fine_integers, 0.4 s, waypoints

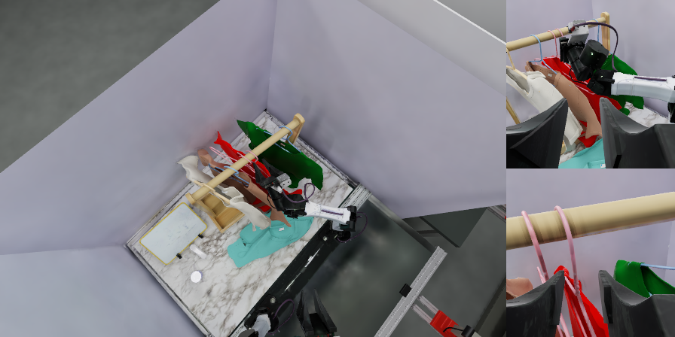R 466 -170 519, 87 -31 37, -29 -95 -12, 38. L 50 59 628, 71 -66 25, -66 -75 -10, 35. Camera 286 58 1478, 19 -20 -96, -73 -68 0
46579,-17037,51884,16220,-3887,24450,3783,4957,5937,62837,15118,-6865,20430,3540

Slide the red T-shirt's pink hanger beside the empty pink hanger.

48710,-16973,50412,16789,-3255,23946,3802,4963,5943,62840,15130,-6850,20425,3542
